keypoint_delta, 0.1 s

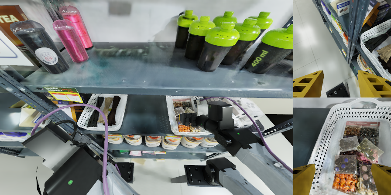R 231 470 286, -20 64 74, 98 11 17, 84. L -293 386 107, -69 64 34, 49 6 87, 48. Camera 603, -1 75 66, 100 1 0

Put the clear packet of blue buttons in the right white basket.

done
